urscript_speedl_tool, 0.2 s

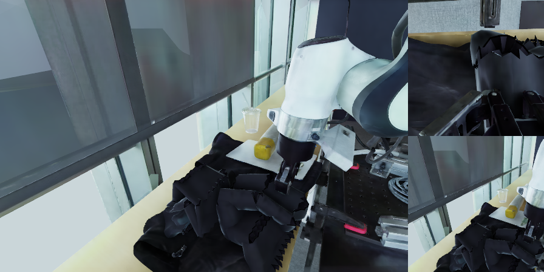R 169 349 393, -9 99 6, -57 0 -82, 22. Camera 444, -4 41 91, 100 9 0

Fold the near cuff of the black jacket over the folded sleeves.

speedl(in_tool([0.000, 0.000, 0.000, 0.00, 0.00, 0.00]), a=5)
rq_move(255)
